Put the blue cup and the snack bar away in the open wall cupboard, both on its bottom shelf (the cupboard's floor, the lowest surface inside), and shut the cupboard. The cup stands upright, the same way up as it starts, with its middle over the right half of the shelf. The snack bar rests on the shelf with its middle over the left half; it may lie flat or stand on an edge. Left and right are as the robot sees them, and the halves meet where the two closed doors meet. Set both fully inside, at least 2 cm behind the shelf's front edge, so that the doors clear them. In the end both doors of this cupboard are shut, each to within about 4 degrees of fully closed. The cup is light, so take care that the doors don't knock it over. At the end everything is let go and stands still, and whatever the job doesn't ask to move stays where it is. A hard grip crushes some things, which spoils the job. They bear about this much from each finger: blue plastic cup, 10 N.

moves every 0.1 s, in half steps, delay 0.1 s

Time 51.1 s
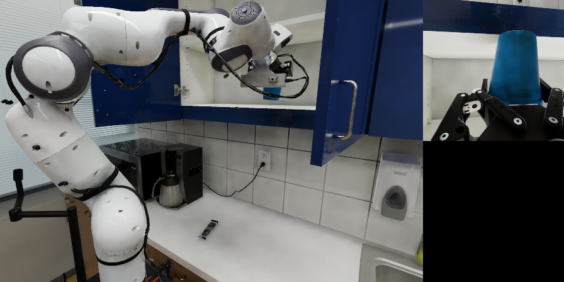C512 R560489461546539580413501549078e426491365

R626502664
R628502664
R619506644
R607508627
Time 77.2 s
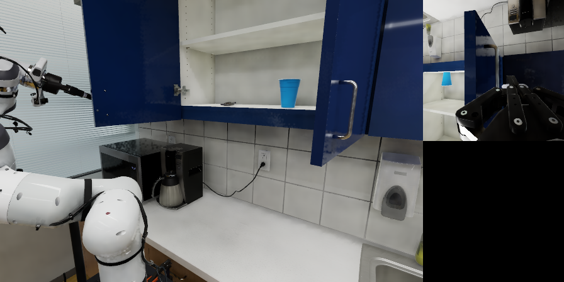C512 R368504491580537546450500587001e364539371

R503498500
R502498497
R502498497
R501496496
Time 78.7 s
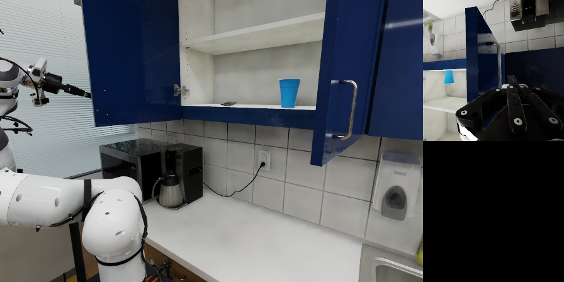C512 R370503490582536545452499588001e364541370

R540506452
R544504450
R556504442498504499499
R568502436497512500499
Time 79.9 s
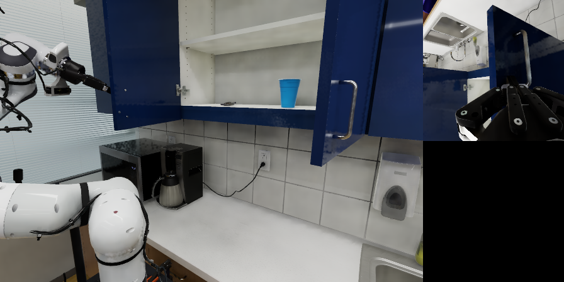C512 R409498457587547514486497599001e365541358

R685480449492526514499
R690478465493520512499
R695476487493512512499
R697474501494508511499
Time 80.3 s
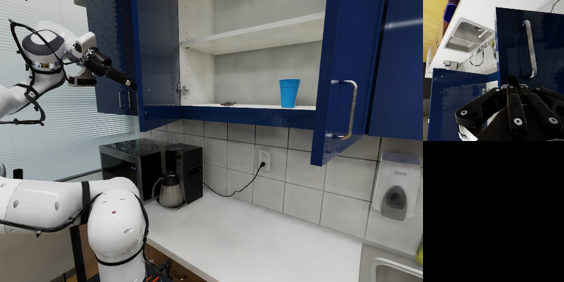C512 R435494447584554500502497600001e367536360

R698474520494500511499
R697474534494494508499
R696478551494486508499
R693484565494482508499
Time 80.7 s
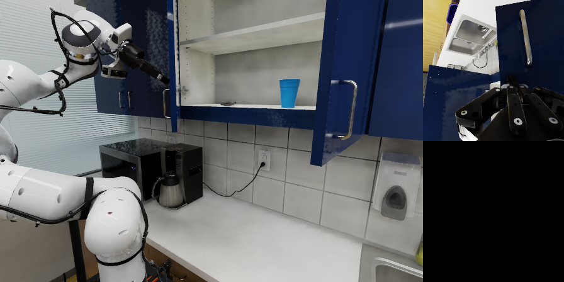C512 R463489447581559498505497600001e372526365

R688492584494474508499
R684496596494470508499
R676502612495464506499
R669504622495460506499
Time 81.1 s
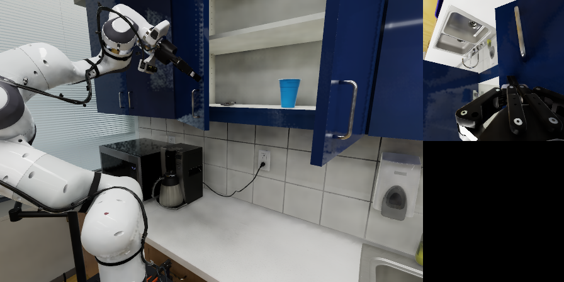C512 R491487455578562504496498600001e382513371

R650504630493458505499
R635502633493456505499
R608500625495460503499
R588500617495464503499
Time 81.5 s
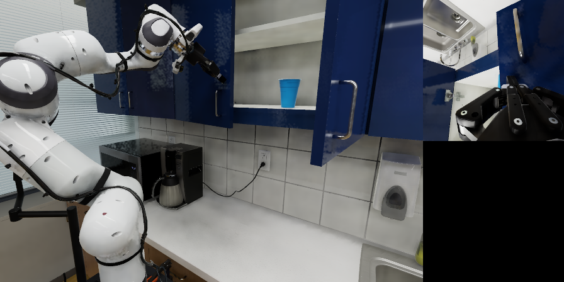C512 R513488469574565517479499598001e396502375

R564500603496470502499e602454519
R547500590497474500499e586464517
R531500580497478500499
R521502574498480499499
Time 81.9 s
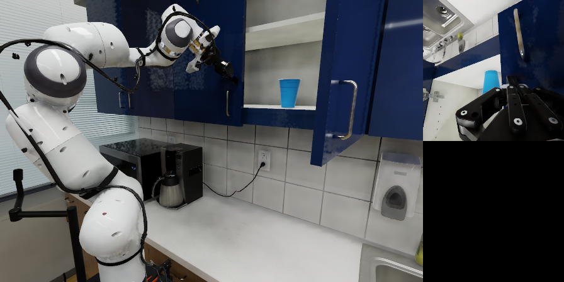C512 R525488479570566525467499595001e409495378

R509502563498484499499
R502504552497486498499
R487504523497488498499
R474506497497490498499
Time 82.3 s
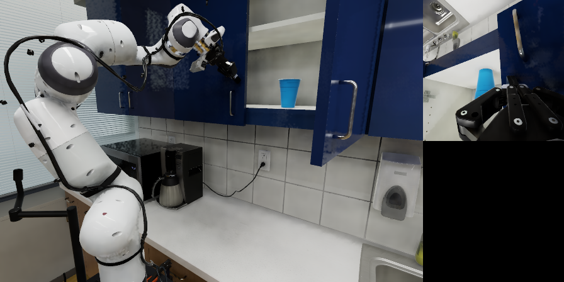C512 R527487482569567527465499594001e413494378

R465506460498492496499
R459510425499494494499
R475516389500502490499
R492518367502508484499
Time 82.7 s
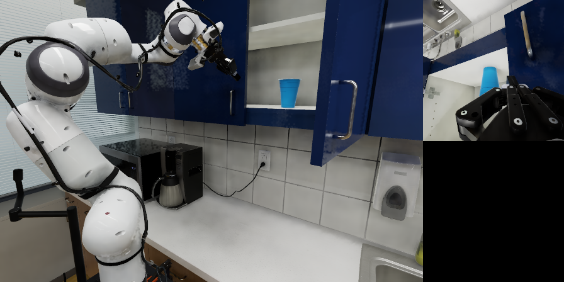C512 R526485474570566527464500593001e409495375

R511520356506512479499
R523524353506514477499
R526526366506514477499
R528526380503514477499
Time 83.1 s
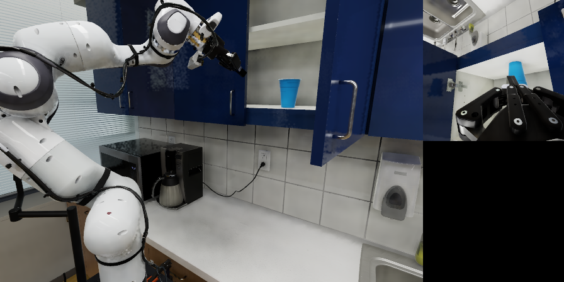C512 R529483450578559523473499596001e397501368

R525524403502512478499
R523522422498510480499
R514520455497504485499
R508518483496500489499
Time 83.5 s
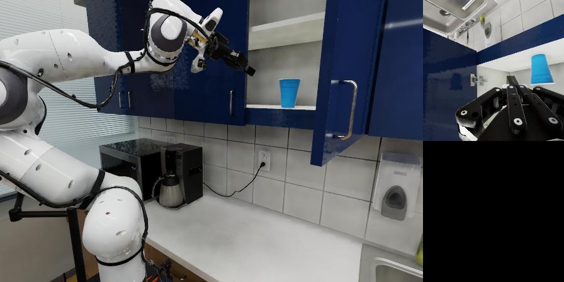C512 R533484432584551517482497598001e389507365

R502516504495498493499
R503514512495496493499
R503512515494496495499
R503514515495496496499
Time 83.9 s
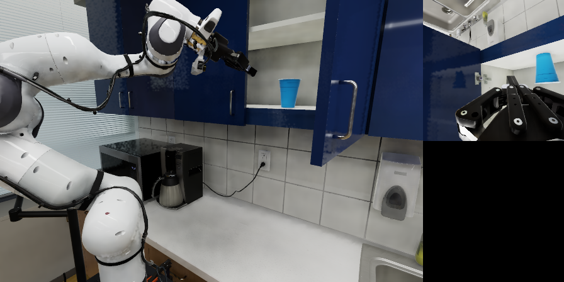C512 R533484431585549517482498598001e388508365

R500510513
R500504510
R498500506
hold
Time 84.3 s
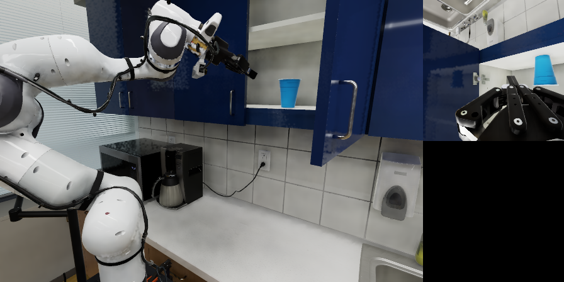C512 R534486432586549517480500598001e387508365

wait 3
R500492474501498498499
R501486450501494496499
R501476407502490494499
R499474378505486494499
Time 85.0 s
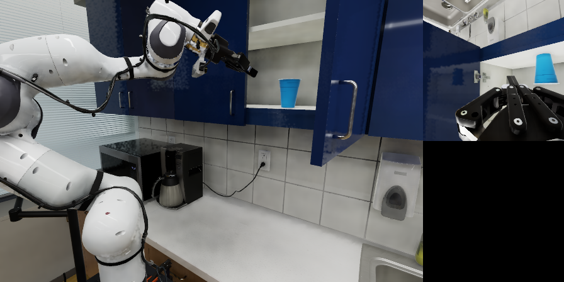C512 R534483427587547518479501598001e387509362

R497470351506482492499
R496468339507478491499
R494468333506478489499
R494468333506476489499
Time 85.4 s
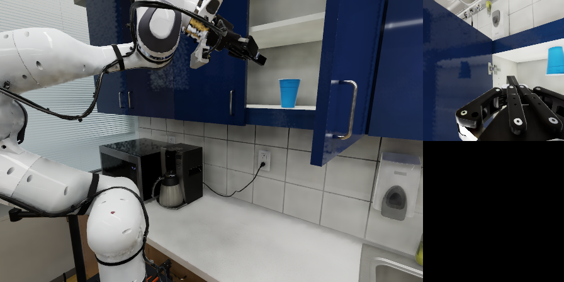C512 R535478406587543525472500596001e385513352

R494468335506476489499
R496468337506476489499
R496466337505476491499
R496462337503476492499
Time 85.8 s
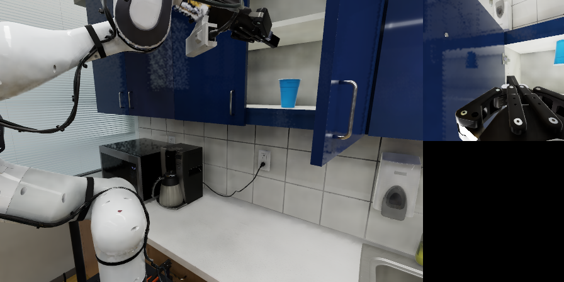C512 R535472378587535535463499593001e385520337

R498462336502474494499
R504462336502472494499
R529484345502460497499
R553504354502450497499
